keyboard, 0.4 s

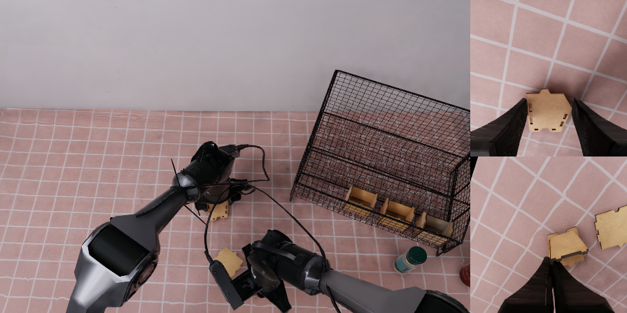R 62 885 168, 2 100 -2, -53 3 85, 2. L -37 920 366, 0 100 1, 97 0 25, 50. Camera 939, 0 88 47, 100 -1 0

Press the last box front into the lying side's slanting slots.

R> f1 x2 L> x11
